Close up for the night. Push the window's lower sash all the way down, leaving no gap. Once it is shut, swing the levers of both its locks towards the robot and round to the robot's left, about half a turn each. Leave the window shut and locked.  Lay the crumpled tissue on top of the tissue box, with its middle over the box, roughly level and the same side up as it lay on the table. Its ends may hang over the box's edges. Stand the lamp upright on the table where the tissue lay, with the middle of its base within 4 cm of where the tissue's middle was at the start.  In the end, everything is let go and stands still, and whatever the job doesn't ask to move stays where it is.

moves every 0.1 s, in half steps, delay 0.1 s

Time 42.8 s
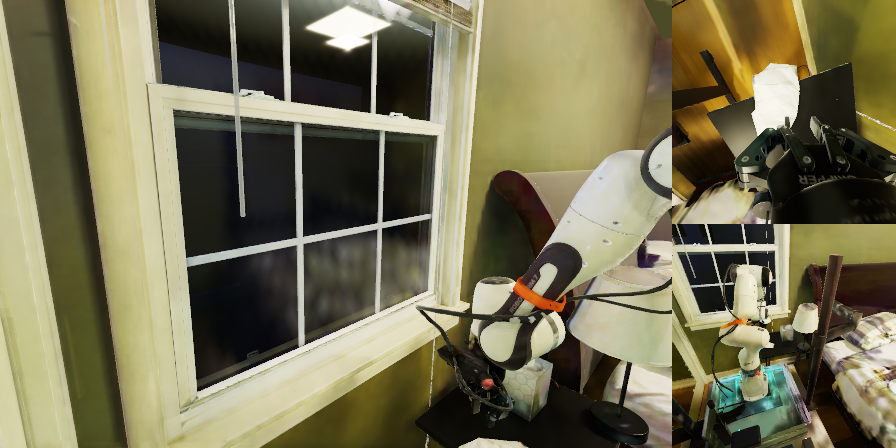C511 R588657417500600499465501594038e620503352

R489576510
R488560517
R487552520
R488546521
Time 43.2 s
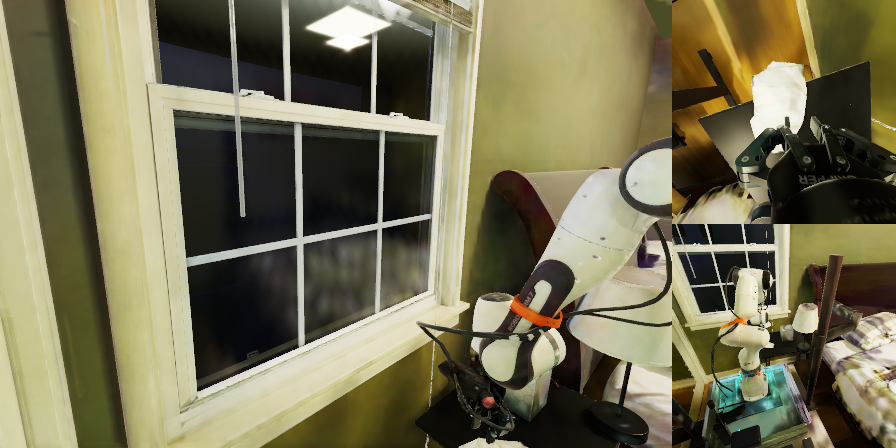C511 R588665416500600499465501594038e619508356

R489544519
R490542517
R488540517
R488538517
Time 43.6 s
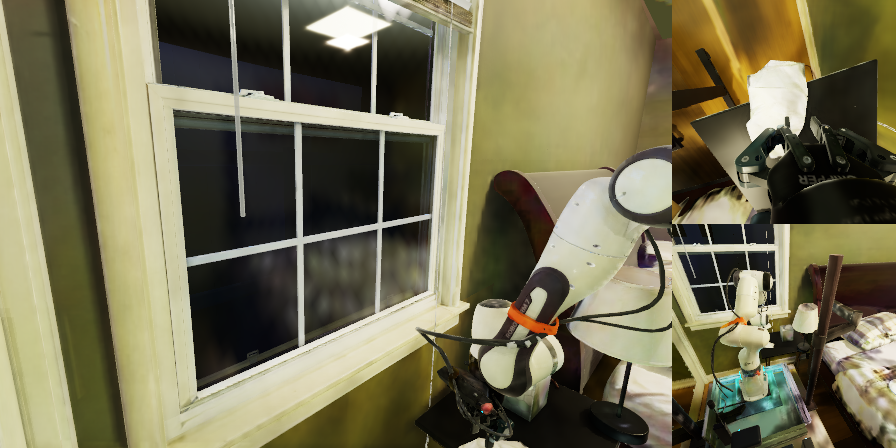C511 R588669416500600499465501594038e618511358

R488538517
R490536517
R491532516
R492528514
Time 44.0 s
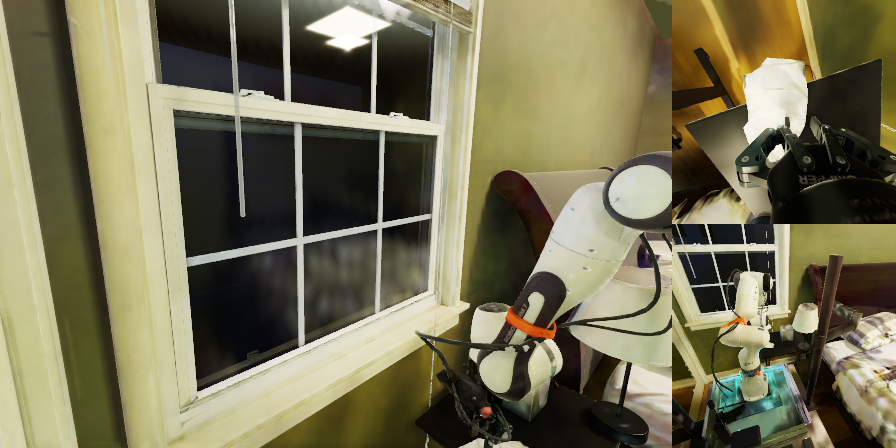C511 R587670417500600499465501594038e617512359

R492526514501502498461
R492526514501502498461
R490526513500502500465
R491524511500502500472
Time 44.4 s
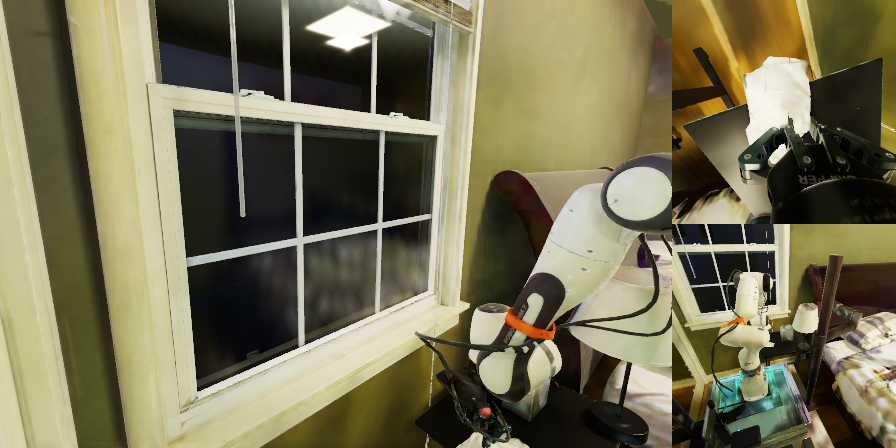C511 R587671417500600500465500594028e617513359

R493522510500502500472
R494522508500502500472
R495522507
R495522507
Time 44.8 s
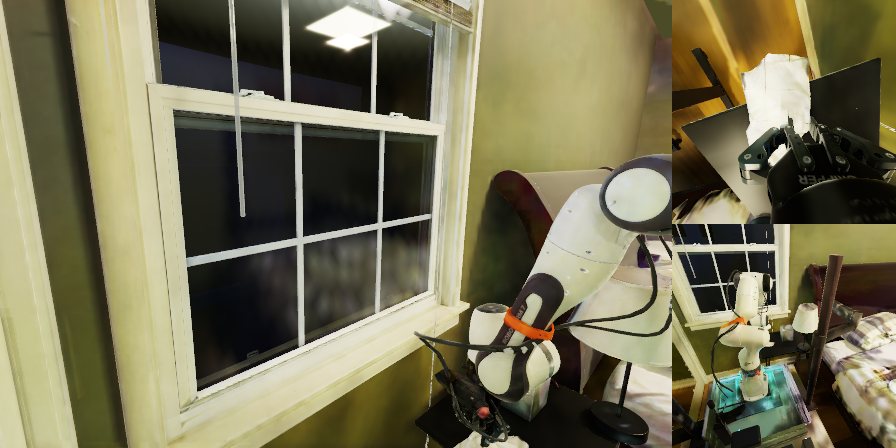C511 R587671417500600500466500594028e616513359

R495522507
R495522507
R495522507
R495522507
R495522507
R495522507
R495522507
R495522507
R495522507
R495522507
R495522507
R495522507
R495522507
R495522507
R495522507
R495520507
R495518507
R495516507
R496514505
R496514505
R496512505
R496512505
R496512505
R496512505
R496512505
R496512505
R496512505
R496512505
R496512505
R496512505
R497512503
R497512503
R497512503
R497512503
R497512503
R497512503
R497508503
R497504503
R497500503
R497496503
R497492503
R497488501
R497482501
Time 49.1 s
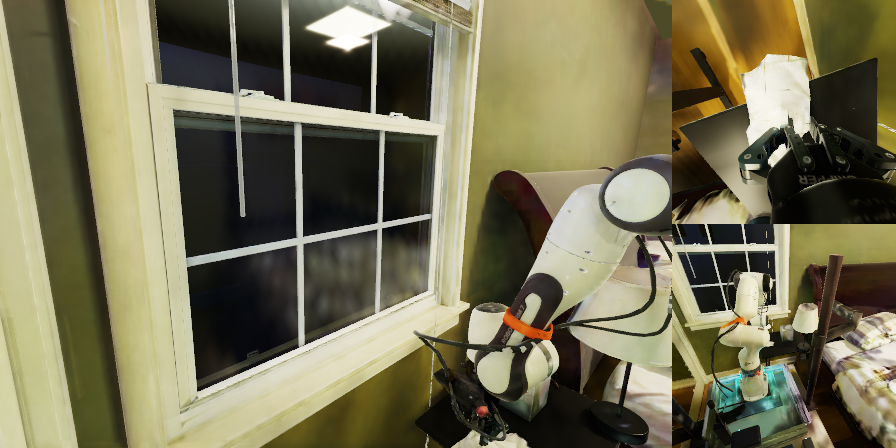C511 R587671418500600500466500594028e616513359

R498476499
R499470497
R500464496
R499466493
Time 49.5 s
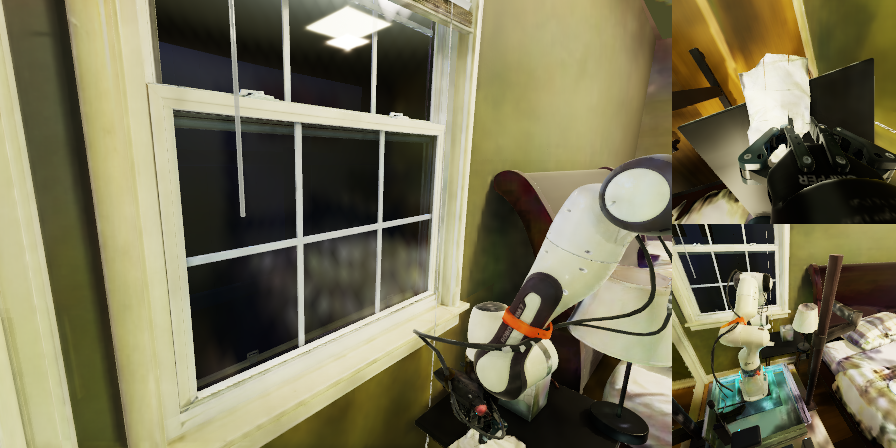C511 R586670419500600501466499594028e616513359

R500470491
R501474487
R502476486
R502476486
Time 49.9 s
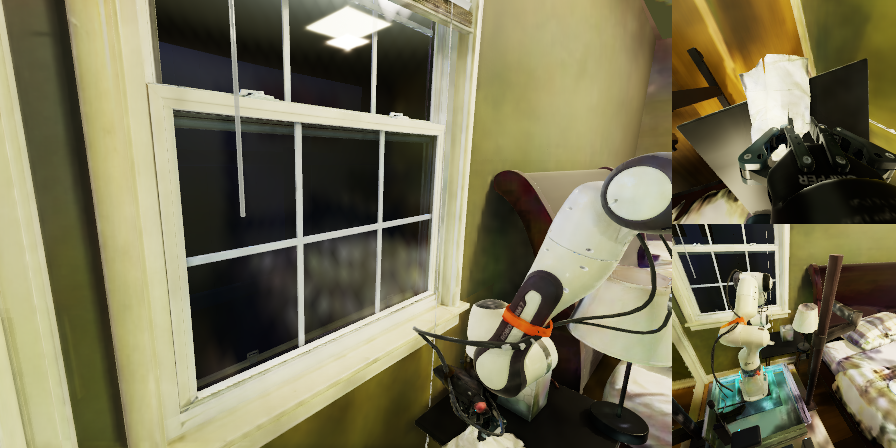C511 R586669420500600502466498594028e616512359

R502476486
R501478487
R501484487
R503492488
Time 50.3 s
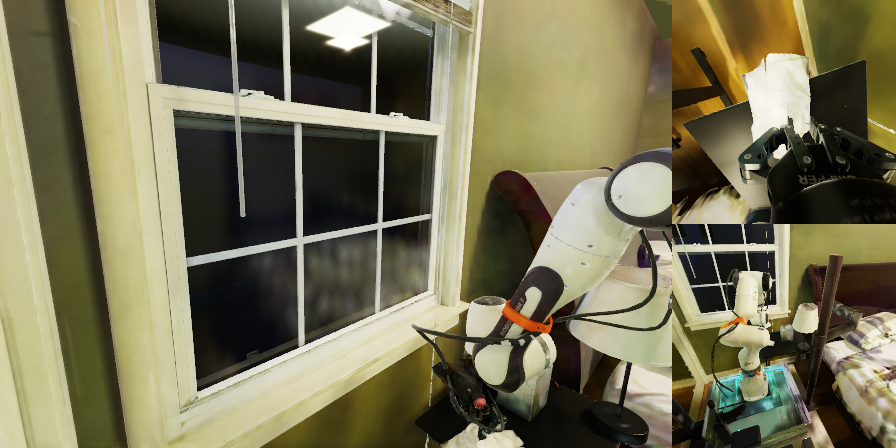C511 R586666419501600500466500594028e617511358

R504498491
R502502495
hold
hold
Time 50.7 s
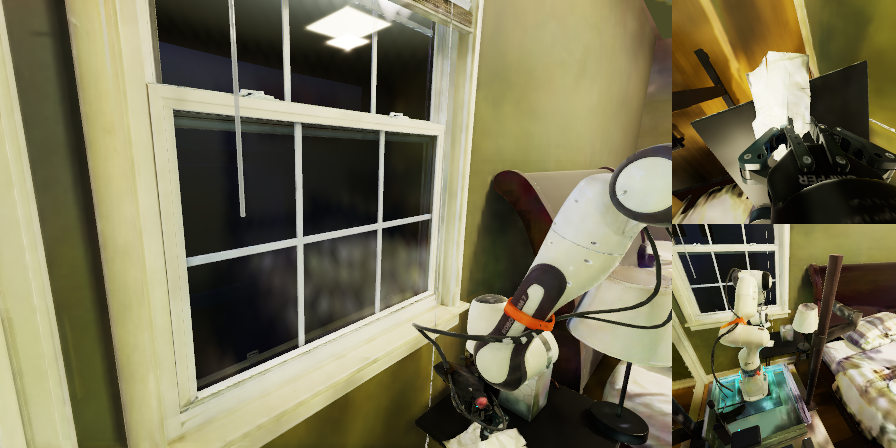C511 R586666418501600499466501594028e617509357

hold
hold
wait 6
R498476504
R498450504
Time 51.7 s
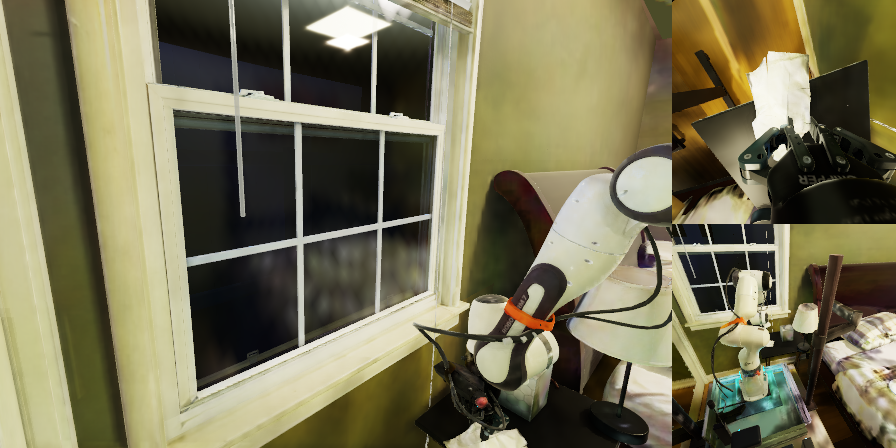C511 R586666418500600499467501594028e618508356

R499424502
R503408497
R507400490
R511398485
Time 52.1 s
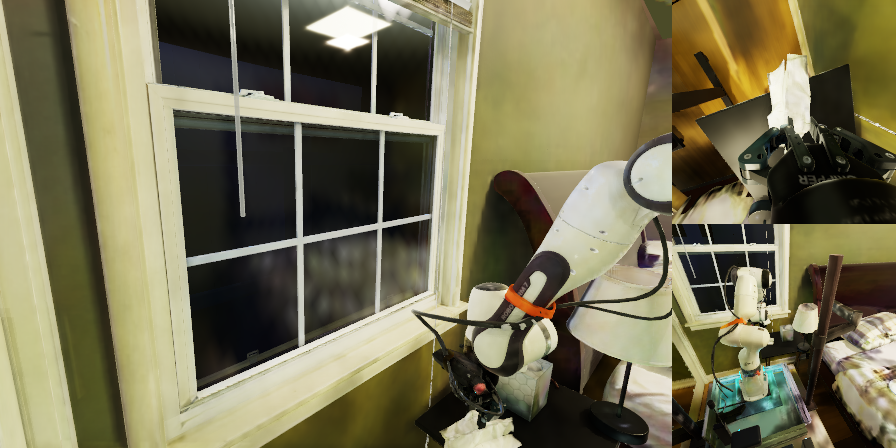C511 R585655420499600501467499594028e619504352

R511426481
R513456482
R511482481
R510496483
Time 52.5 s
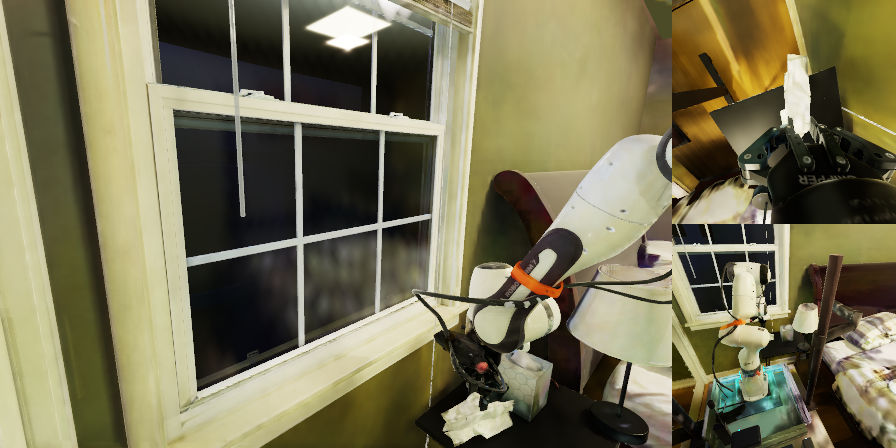C511 R585646420499600501467499594028e621499346

R508500486
R507498490
R505496493
R504494495
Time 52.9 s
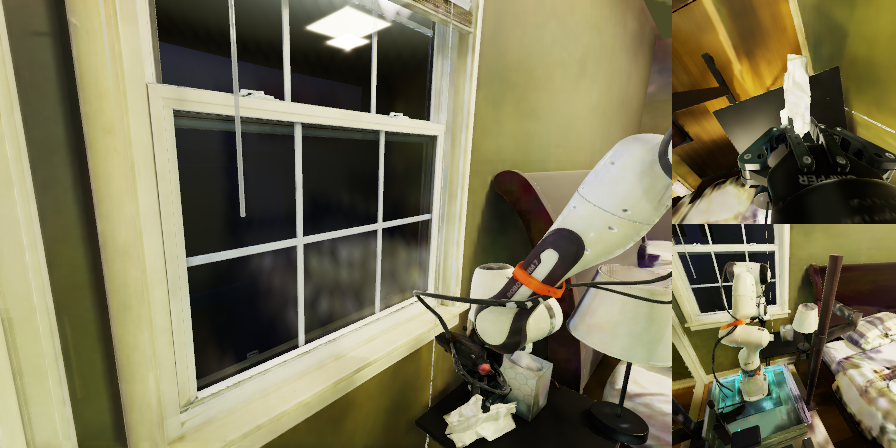C511 R586647419500600500466500594028e621498346

R502494496
R501496498
hold
hold
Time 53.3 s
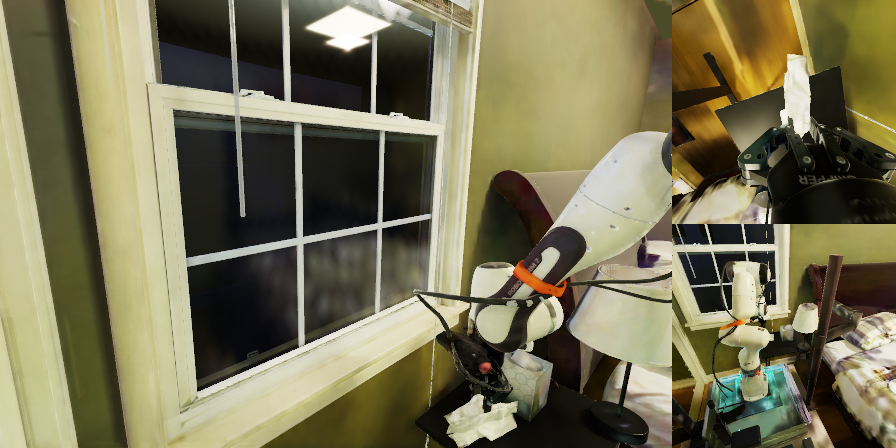C511 R586646418500600500466500594028e622497345

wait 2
R524464511500514500490
R548426519500530500490
R575406529500542500490
R590400533503550499490
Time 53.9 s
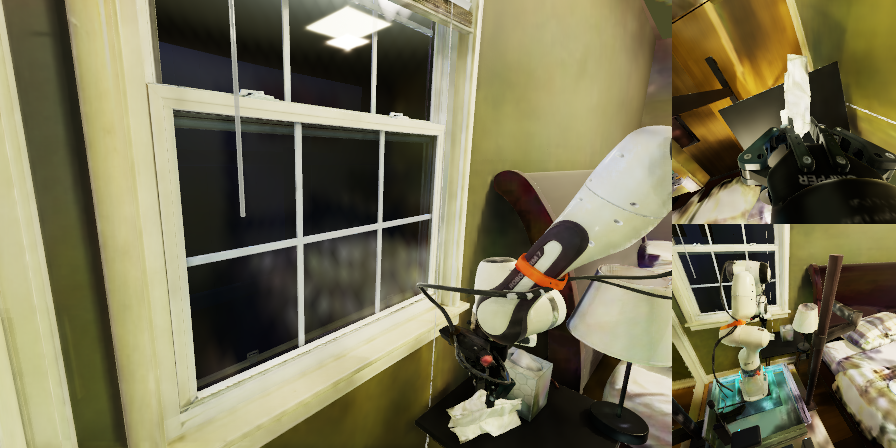C511 R591640420499600498475501597028e624495342

R593422532503554499490
R591446527501556498490
R564474518501544498490
R564488519501544498490
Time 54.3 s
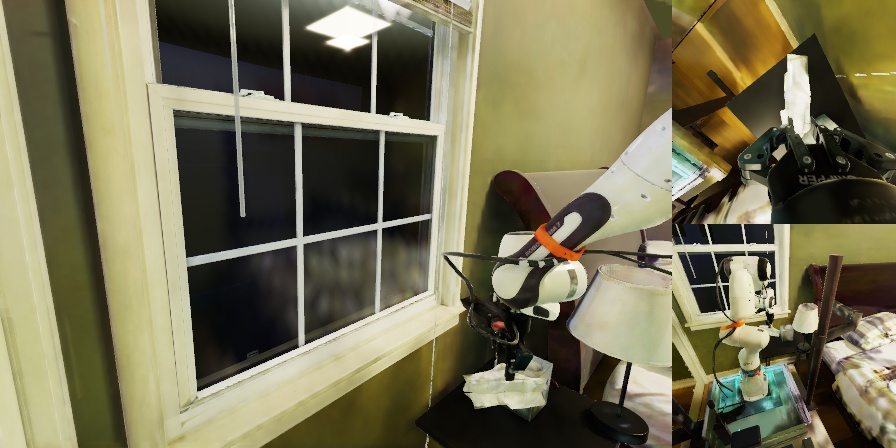C511 R605629425499600499499501600028e628491336

R568494524499546497490
R555496520499538497490
R564492528501540498490
R570490535501546498490
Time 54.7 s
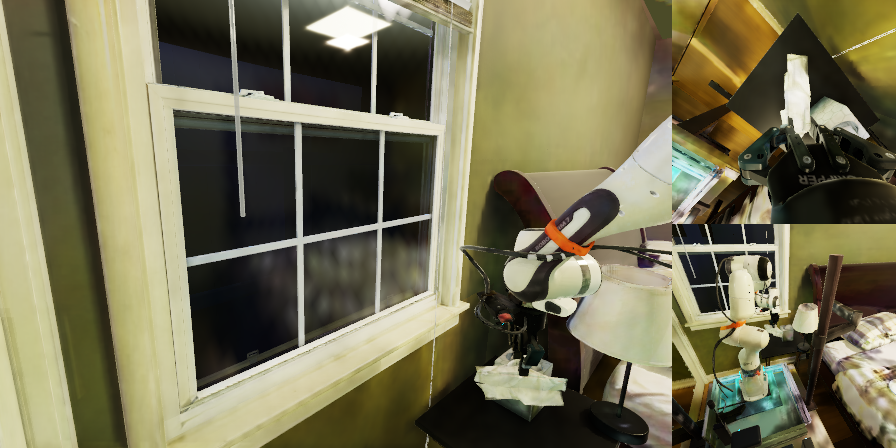C511 R614628427499600499516501599028e630490336

R555490533501538498490
R556494551501534498490
R553498567501530498490
R544502570499524497490
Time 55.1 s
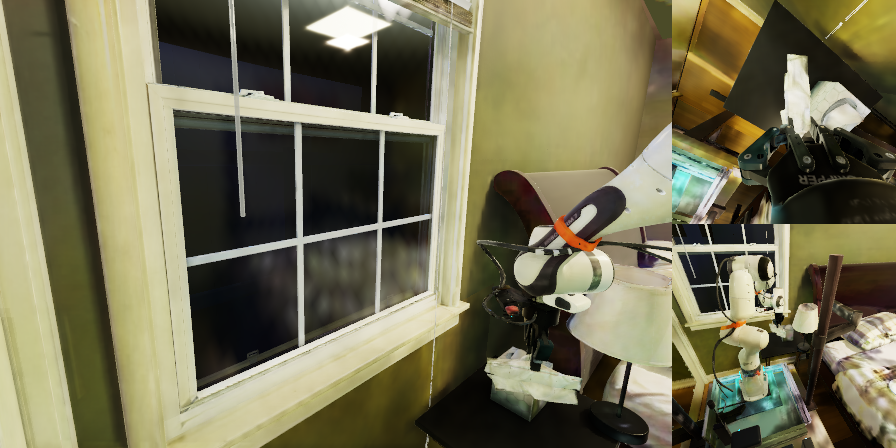C511 R623626431499600500532500595028e632490337

R542516584499518497490
R538528598499512497490
R527530582499510497490
R526536584499506497490
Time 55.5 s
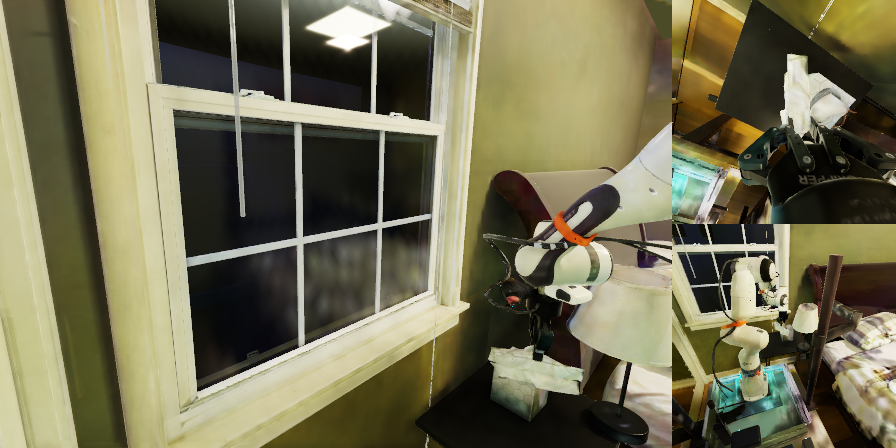C511 R629626439499600500537500593028e633493341

R526540584
R528542589
R532546591
R526540575
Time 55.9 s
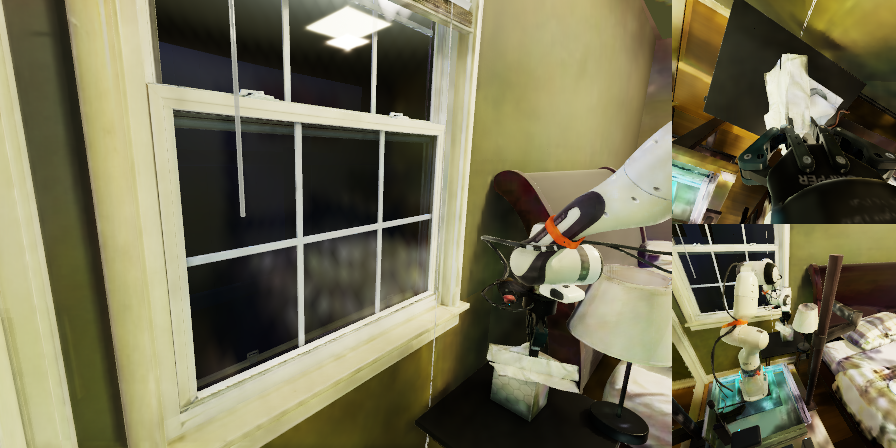C511 R632629448499600500538500592028e634498348

R526538570
R522534564
R521532562
R518526549
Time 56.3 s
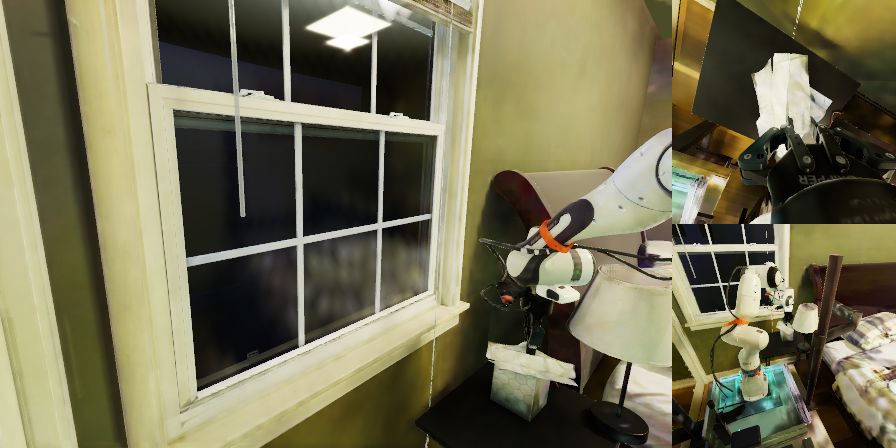C511 R634632454499600500538501592028e634503354

R517526545
R516524542
R516524542
R517524540
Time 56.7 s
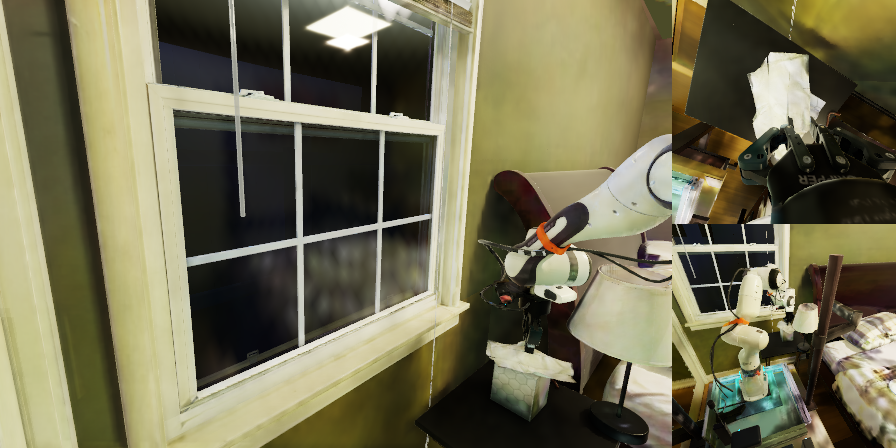C511 R636634458499600500538501592028e635506357

R517524540
R515524540
R514524537
R512522532
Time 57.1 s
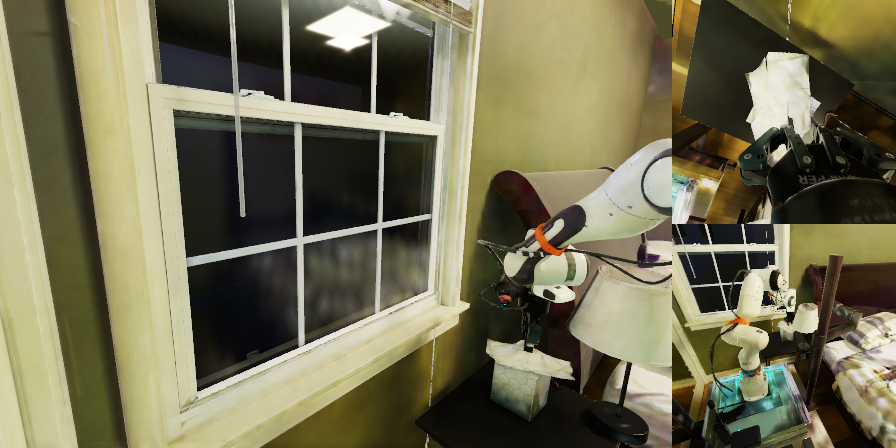C511 R637635460498600500538501592028e635507358

R512520527
R510516522
R511514520
R511514520
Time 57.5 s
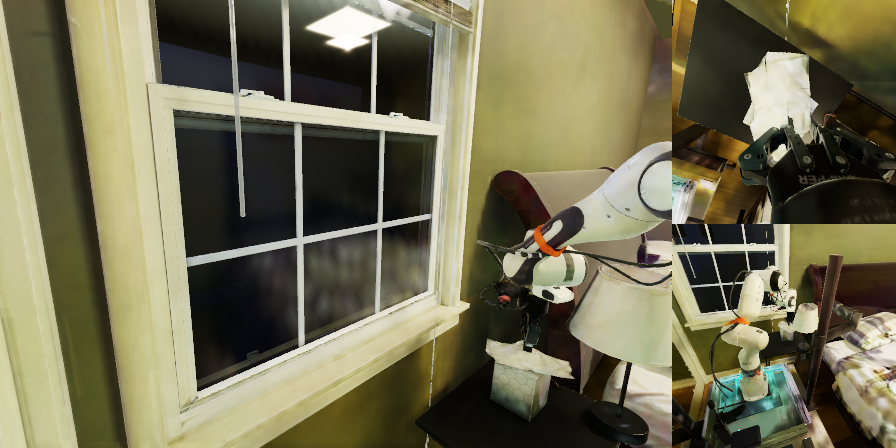C511 R637636461498600500538501592028e635509360

R511514520
R508514517
R505512513
R501508507
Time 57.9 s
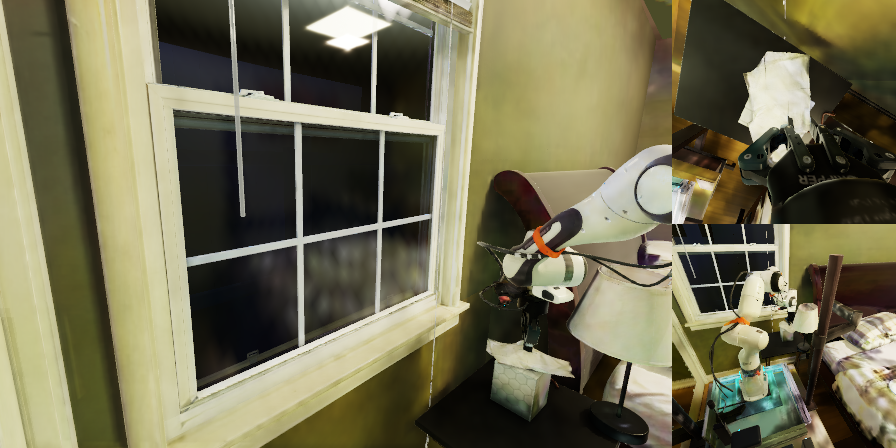C511 R638637463499600500539501592028e635510361

R498502504
R497498501
R496496498
R497496497
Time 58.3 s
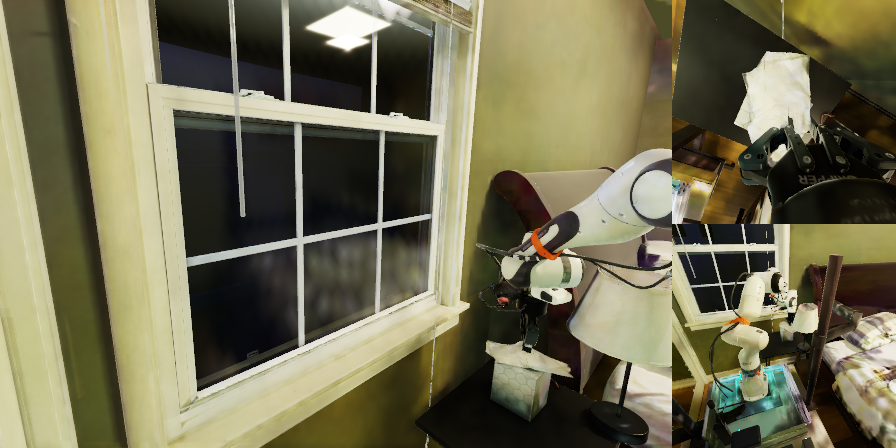C511 R638638464500600500538500592028e635511362

R500498496
R502498496
R502498496
R500498496
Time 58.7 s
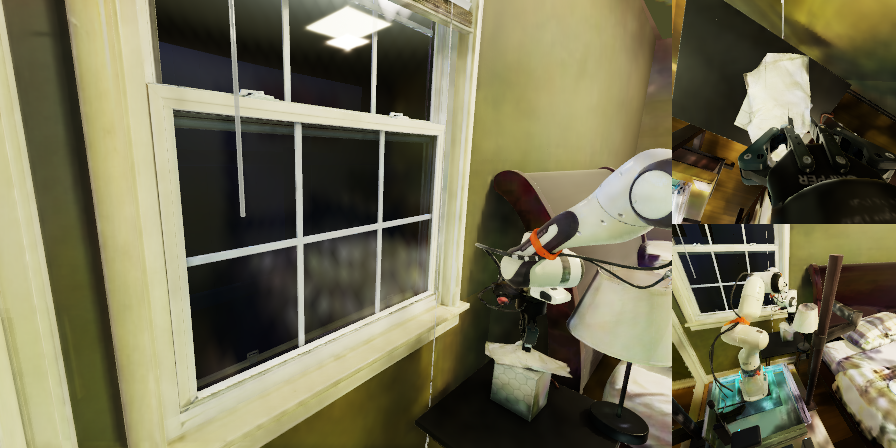C511 R638638464500600500538500592028e634511362

R500498496
R500498496
R500498496
R500498496500502500514
R500498496500502500512
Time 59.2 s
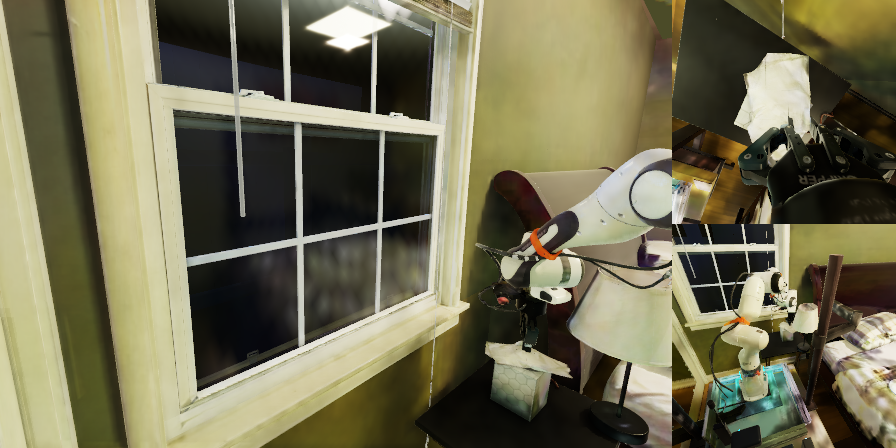C511 R638638464500600500538500592028e634511362

R500498496500502500512
R500498496500502500505
R500498496
R500498496
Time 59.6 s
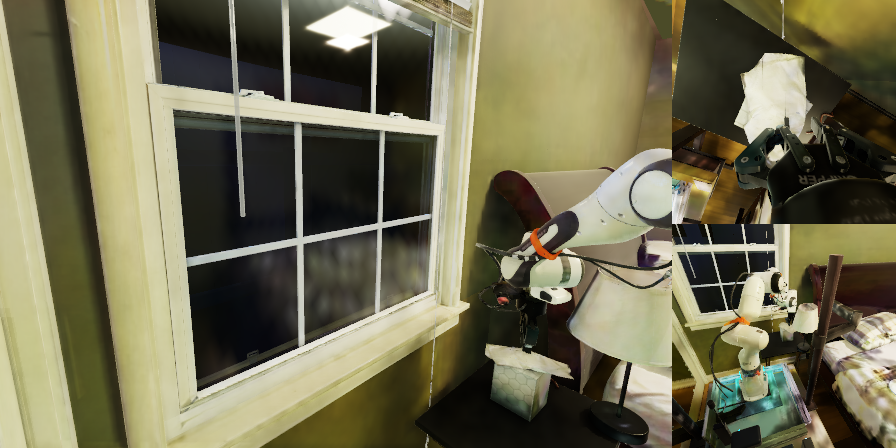C511 R638638464500600500538500592040e634511362

R500498496
hold
hold
hold
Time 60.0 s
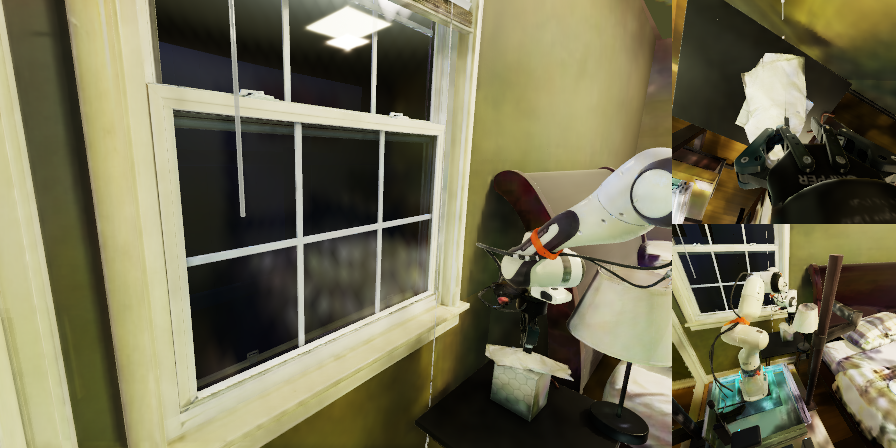C511 R638637463500600500539501592040e634511361

hold
R499498502500500500505
R499494502500500500505
R498462499500500500505
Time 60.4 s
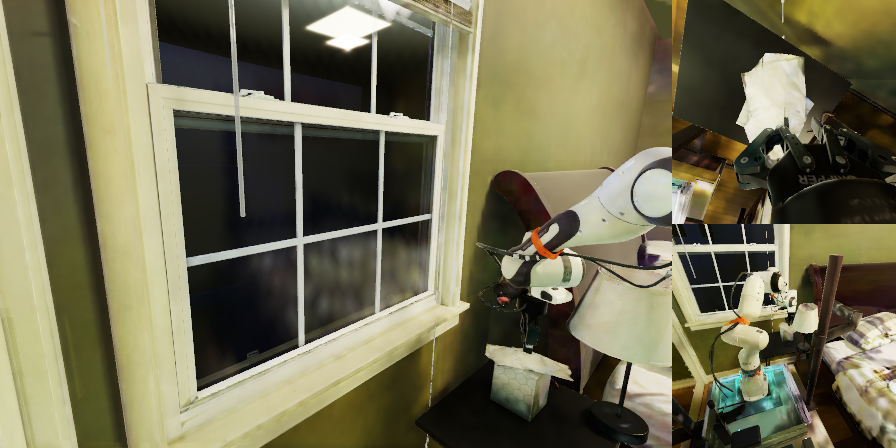C511 R638637463500600500539500592045e634510361

R496430498
R480414465495500507500
R465408432491502511500
R455428410488502517500
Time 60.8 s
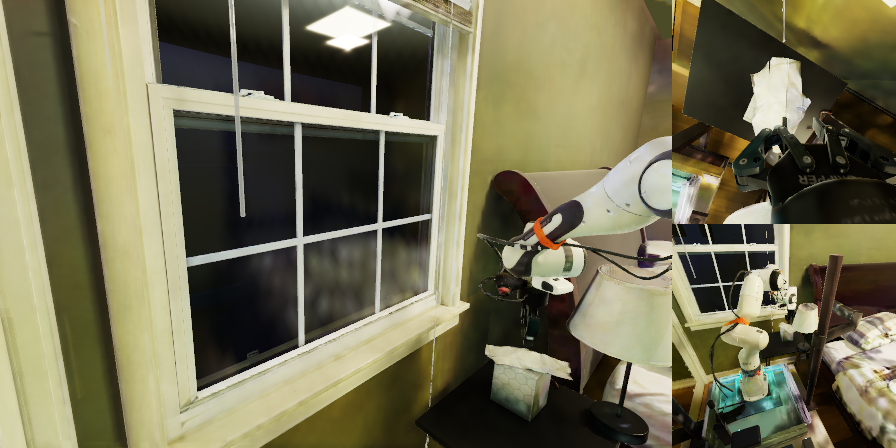C511 R636627461497600498540503592046e634506356

R450448401489502519500
R452462400489500519500
R466478424491498516500
R467480426493496516500
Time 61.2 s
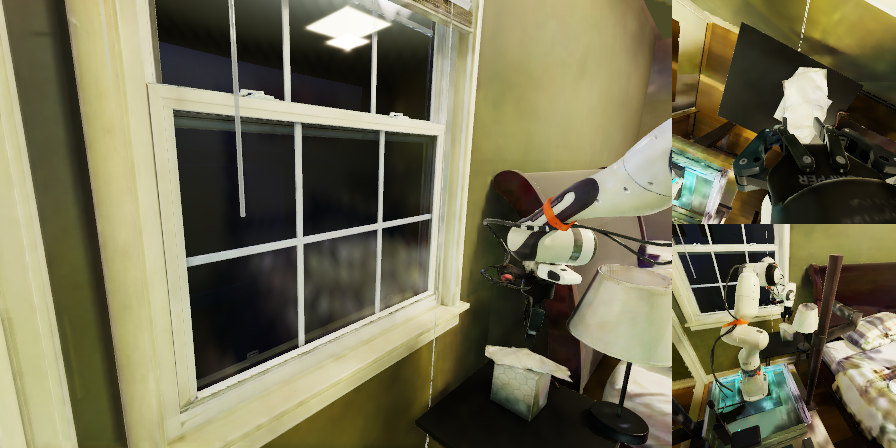C511 R629620447489599492543512590046e634498348

R465478426494498519500
R462476418494498524500
R472478435496496520500
R474476431497498521500
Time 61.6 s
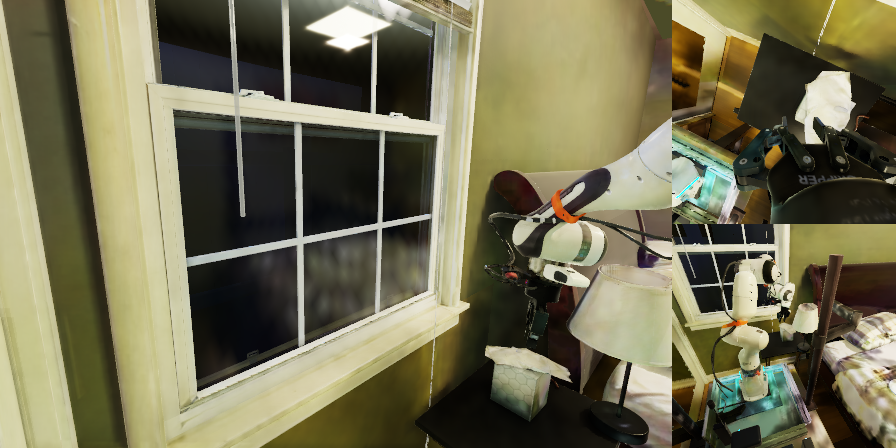C511 R623618437480597488543520588046e635493341

R471476428497500523500
R464476418497500527500
R475480434499498522500
R476482430500500524500
